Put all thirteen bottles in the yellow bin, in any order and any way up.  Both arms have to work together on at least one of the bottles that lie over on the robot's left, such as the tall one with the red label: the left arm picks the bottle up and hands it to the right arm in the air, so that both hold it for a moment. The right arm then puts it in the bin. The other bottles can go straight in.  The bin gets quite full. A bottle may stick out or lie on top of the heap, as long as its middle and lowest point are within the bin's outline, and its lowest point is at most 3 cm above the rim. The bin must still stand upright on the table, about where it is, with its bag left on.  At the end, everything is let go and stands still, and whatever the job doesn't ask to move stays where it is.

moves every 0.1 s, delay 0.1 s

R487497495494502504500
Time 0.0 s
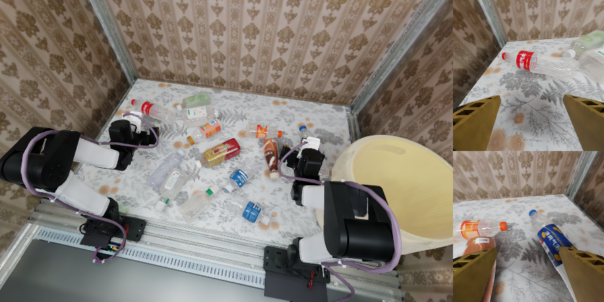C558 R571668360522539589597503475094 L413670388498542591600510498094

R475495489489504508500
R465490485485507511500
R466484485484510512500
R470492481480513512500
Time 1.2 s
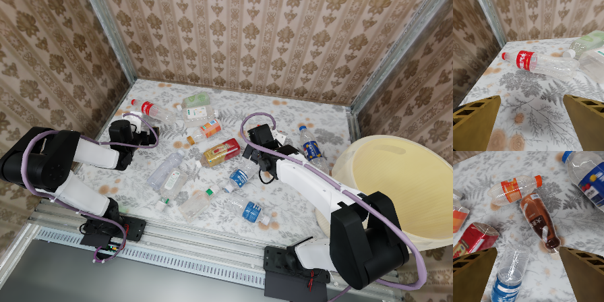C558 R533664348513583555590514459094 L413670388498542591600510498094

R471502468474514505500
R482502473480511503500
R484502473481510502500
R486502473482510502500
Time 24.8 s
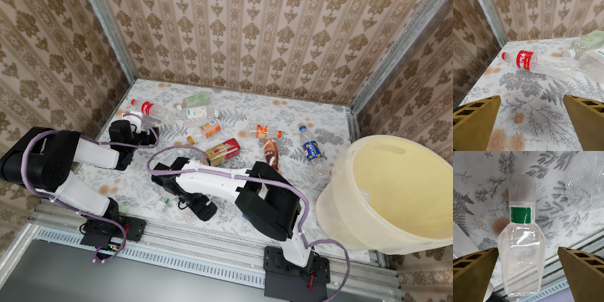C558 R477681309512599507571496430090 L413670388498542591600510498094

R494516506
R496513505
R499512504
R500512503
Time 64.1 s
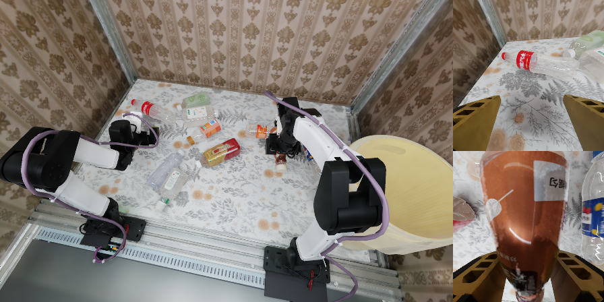C558 R548664354500597523600500497051 L413670388498543590600510498094

R501497501
hold
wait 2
R506478496502503499490
R513456491504507499490
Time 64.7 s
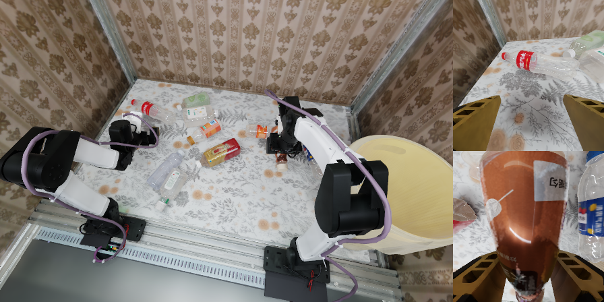C558 R549663353501597524600500497051 L413670388498543590600510498094

R520437487507510499490
R523431483508512499490
R523436478506512498490
R522444475503512498490
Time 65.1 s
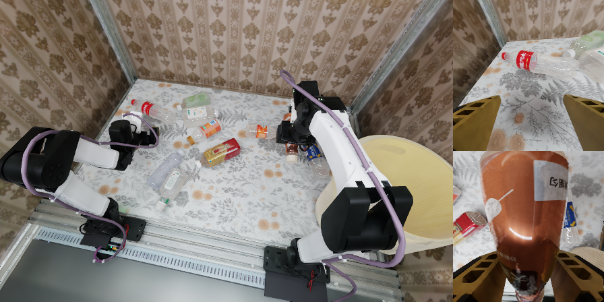C558 R555642352505593535599500487051 L413670388498543590600510498094

R522448475502512498490
R524447475503512499490
R525447474505512499490
R527447472505512499490
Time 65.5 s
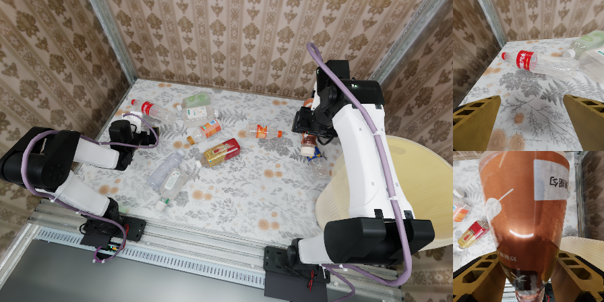C558 R563621347511590542597500474051 L413670388498543590600510498094

R529452469506512500490
R532455468506512501490
R531469468505509501490
R527478472504506501490
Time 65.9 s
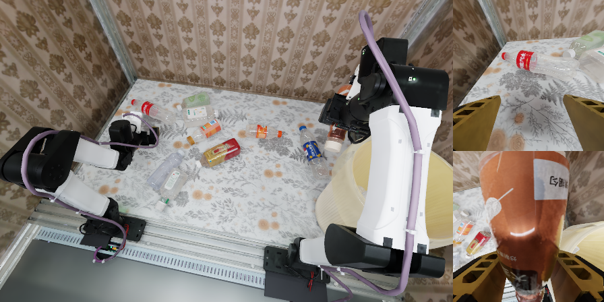C558 R575603337521585549591502458051 L413670388498543590600510498094

R522486475503502502490
R522494478502500502490
R524501479501499502490
R523507480500497503490
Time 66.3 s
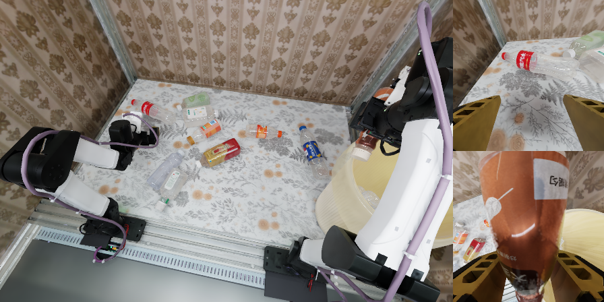C558 R586597326527583549585504447051 L413670388498543590600510498094

R520518481498497505490
R517528484496496507490
R516533485495496508490
R514536487495497508490
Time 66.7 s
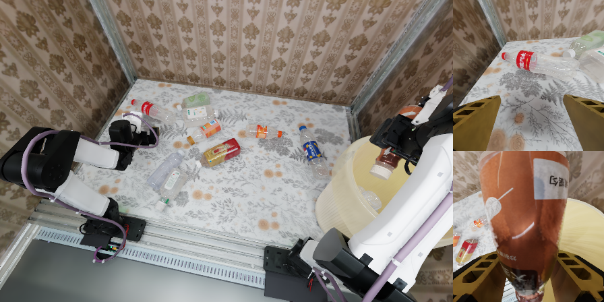C558 R595600316528585545580504441051 L413670388498543590600510498094

R512538489495498507490
R510539490496499507490
R510540495496500506490
R511542500497501505490
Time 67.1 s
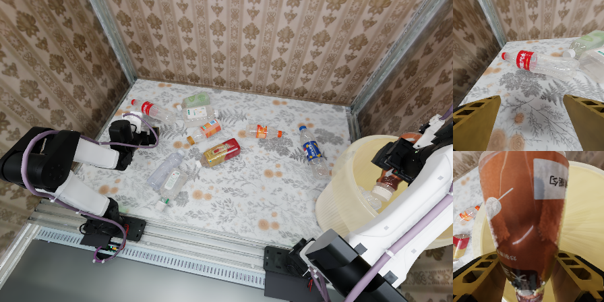C558 R598612307522591535576506436051 L413670388498543590600510498094

R510544503496501505490
R511545504495502504490
R511545506495503503490
R510547507494504503490
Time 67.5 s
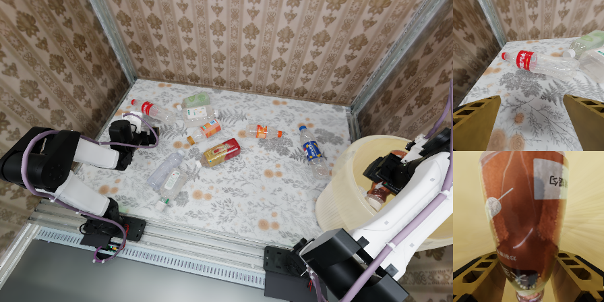C558 R599626304515595527574507433051 L413670388498543590600510498094

R508548508493504503490
R507548509493504503490
R507550509492504503490
R507553509491505504490
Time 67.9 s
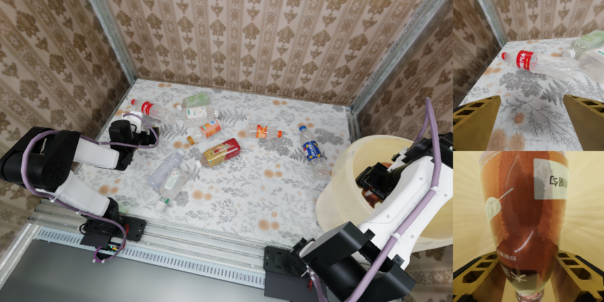C558 R599638304512598518571504429051 L413670388498543590600510498094

R507555510490505505490
R506551509493504504490
R505546508497502502490
R504535506
